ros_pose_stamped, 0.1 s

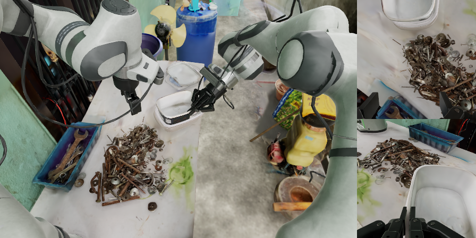R 550 -33 106, -45 69 -57, 80 59 9, 7. L 434 182 241, 19 13 -97, -81 -54 -23, 86. Camera -78 -21 739, 68 4 -74, 8 -100 1
right_pose: {position: {x: 0.5504, y: -0.0327, z: 0.1060}, orientation: {x: -0.382, y: -0.799, z: -0.242, w: 0.396}}
right_gripper: {position: 0.0074}
left_pose: {position: {x: 0.4336, y: 0.1818, z: 0.2411}, orientation: {x: -0.876, y: 0.468, z: -0.054, w: 0.101}}
left_gripper: {position: 0.0863}

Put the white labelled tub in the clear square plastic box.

right_pose: {position: {x: 0.5505, y: -0.0327, z: 0.1020}, orientation: {x: -0.381, y: -0.800, z: -0.242, w: 0.396}}
right_gripper: {position: 0.0000}
left_pose: {position: {x: 0.4335, y: 0.1816, z: 0.2412}, orientation: {x: -0.876, y: 0.468, z: -0.054, w: 0.101}}
left_gripper: {position: 0.0861}
